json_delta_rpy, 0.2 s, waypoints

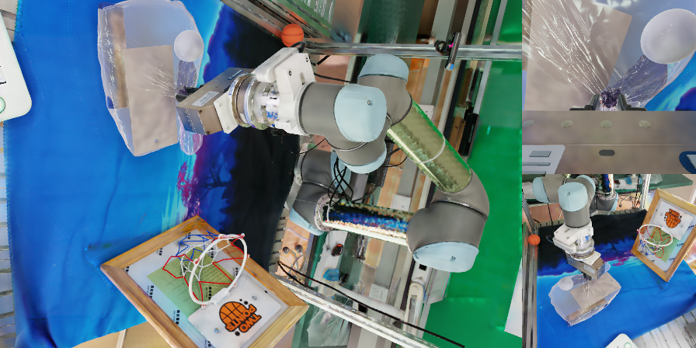R 597 -117 91, 1 0 -100, -77 -64 -1, 20. Camera 1091 -68 661, -80 10 -59, -59 -18 78

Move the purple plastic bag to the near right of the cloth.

{"arm": {"position": {"x": -28.8, "y": -13.6, "z": 6.7}, "rotation": {"roll": 0.0, "pitch": -0.1, "yaw": 0.0}, "grip": 0.00}}
